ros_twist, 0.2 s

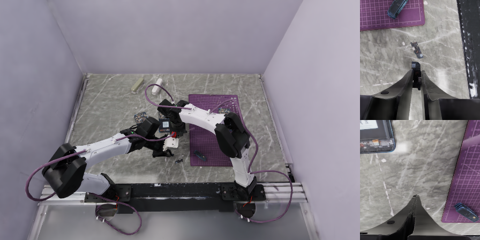R 275 -9 55, 24 -3 -97, 3 -100 4, 0. L 160 29 93, -11 -78 -61, -99 13 1, 14. Camera -181 10 954, 52 -3 -85, -1 -100 3

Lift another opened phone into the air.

right_twist: {linear: {x: 0.005, y: 0.001, z: -0.065}, angular: {x: -0.01, y: -0.01, z: -0.02}}
right_gripper: {position: 0.000}
left_twist: {linear: {x: 0.000, y: 0.000, z: 0.000}, angular: {x: 0.00, y: 0.00, z: 0.00}}
left_gripper: {position: 0.000}
